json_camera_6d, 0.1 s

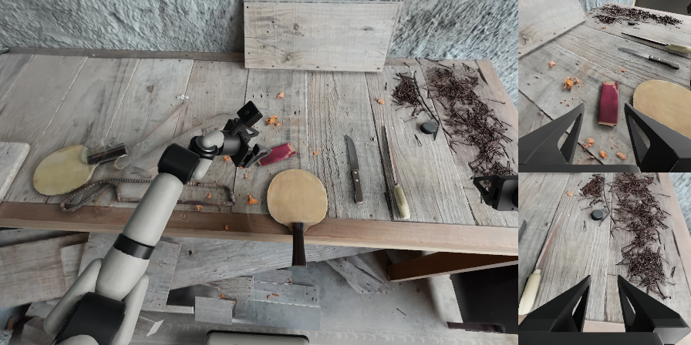R 527 21 595, 0 -28 96, 100 -2 -1, 42. L 5 -77 669, 74 -8 67, 47 77 -43, 63. Base. Camera 624, -2 -48 -88
{"right": {"position": [0.527, 0.021, 0.595], "rotation": [-0.021, -0.961, -0.276, 1.000, -0.020, -0.008], "gripper": 0.042}, "left": {"position": [0.005, -0.077, 0.669], "rotation": [0.475, -0.637, -0.608, 0.474, 0.767, -0.433], "gripper": 0.063}, "base": [0.000, 0.000, 0.000]}

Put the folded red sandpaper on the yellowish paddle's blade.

{"right": {"position": [0.527, 0.021, 0.595], "rotation": [-0.022, -0.961, -0.276, 1.000, -0.020, -0.008], "gripper": 0.042}, "left": {"position": [0.005, -0.077, 0.669], "rotation": [0.475, -0.637, -0.608, 0.474, 0.767, -0.433], "gripper": 0.064}, "base": [0.001, -0.003, 0.000]}
